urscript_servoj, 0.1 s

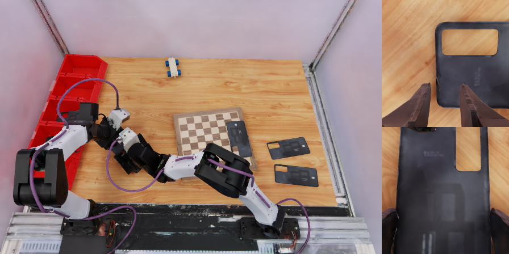R joints 67 128 76 21 16 9, 261 203 19, 57 66 -49, 76 -66 0, 76. L joints 1 87 46 -24 20 39, 309 273 35, 40 -33 -85, -66 -75 -2, 23. Camera -157 -26 992, 49 0 -87, 2 -100 1
servoj([1.1683, 2.2323, 1.3266, 0.3747, 0.2739, 0.1633]) # right
rq_move(45) # right
servoj([0.0205, 1.5238, 0.7989, -0.4107, 0.3494, 0.6736]) # left
rq_move(191) # left

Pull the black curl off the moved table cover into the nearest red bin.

servoj([1.1699, 2.2520, 1.3032, 0.3394, 0.2766, 0.1625]) # right
rq_move(63) # right
servoj([0.0363, 1.5767, 0.8215, -0.4145, 0.3446, 0.6716]) # left
rq_move(190) # left
